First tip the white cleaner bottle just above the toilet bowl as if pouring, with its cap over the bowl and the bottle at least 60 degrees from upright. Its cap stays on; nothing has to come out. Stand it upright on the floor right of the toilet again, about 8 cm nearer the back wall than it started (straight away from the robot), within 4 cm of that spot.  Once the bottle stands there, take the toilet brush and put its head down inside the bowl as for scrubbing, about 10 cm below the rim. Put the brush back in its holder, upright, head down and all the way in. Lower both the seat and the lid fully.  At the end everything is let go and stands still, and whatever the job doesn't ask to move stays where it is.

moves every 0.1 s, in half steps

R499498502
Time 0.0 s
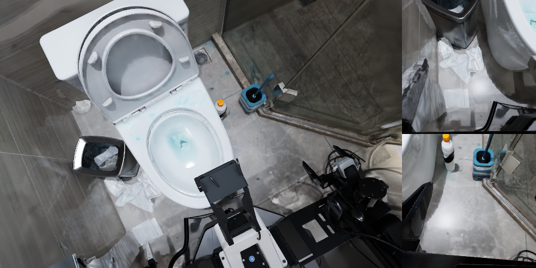C579 R592689275464552578589494545101 L446693202465557574591501542101

R497492507
R492486512
R489480519500498500500
R484474528
R479470534500496500500
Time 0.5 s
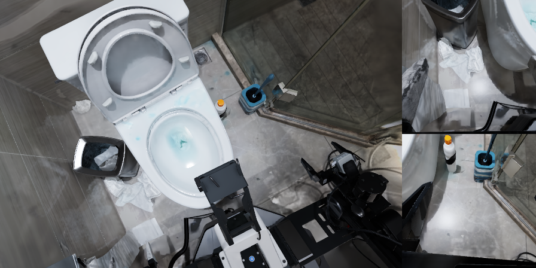C579 R589687278463553576588494547101 L446693202465557574591501542101

R476470541498496499500
R468470547497496501500
R464474556496496498500
R461478563496496498500
R457482570496496498500
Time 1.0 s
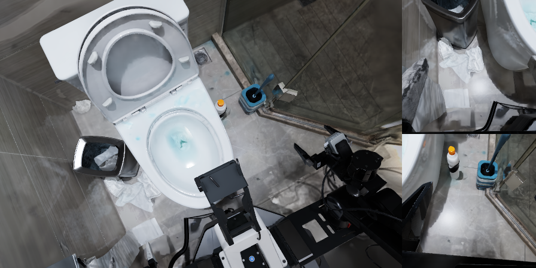C579 R582681288460555574586495550101 L446693202465557574591501542101

R452490577496494498500
R447500581496494498500
R445512587495496496500
R438524588495494497500
R433534588494492499500
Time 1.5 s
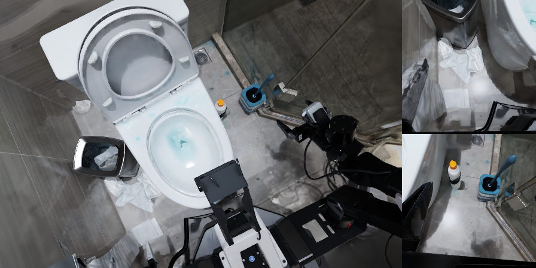C579 R568682309457558570583495555101 L446693202465557574591501542101

R435550589495492497500
R434562586495492497500
R434576581494492499500
R433586574494492499500
R437600567495492497500
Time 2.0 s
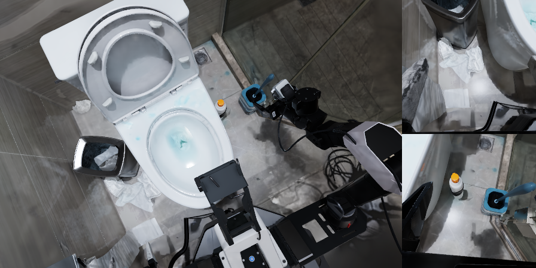C579 R553697328453560565579496561101 L446693202465557574591501542101

R438608559495492497500
R443616550492492498500
R446620538494492499500
R452624530496494498500
R457626519495494497500
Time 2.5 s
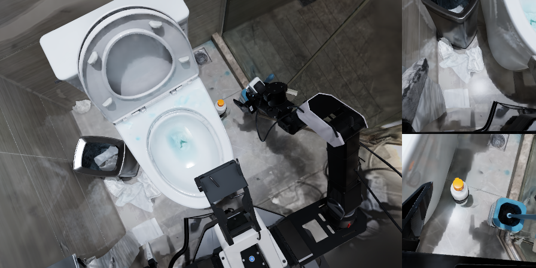C579 R541721338450563560575497566101 L446693202465557574591501542101

R463624511494494499500
R469618505496494500500
R473612496496494498500
R478604490496494498500
R481592489
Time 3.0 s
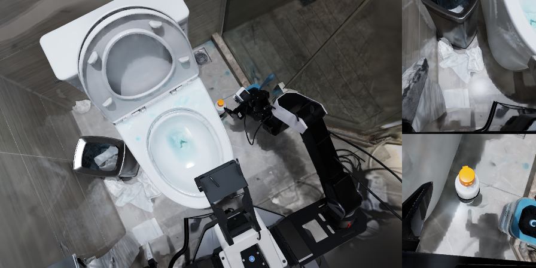C579 R534748338448566554572499570101 L446693202465557574591501542101

R486582487499496502500
R491568487
R494554490498498499500
R495538493
R495520497
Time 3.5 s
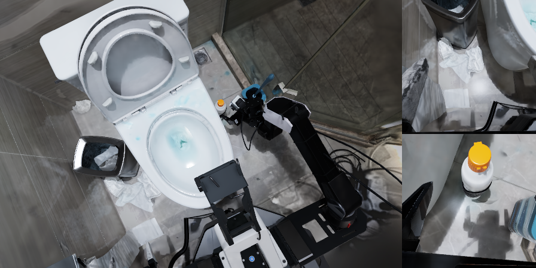C579 R532764334447567552570500571101 L446693202465557574591501542101

R495506502
R496500505
R495496506
R497496507
R497496505
R497496505
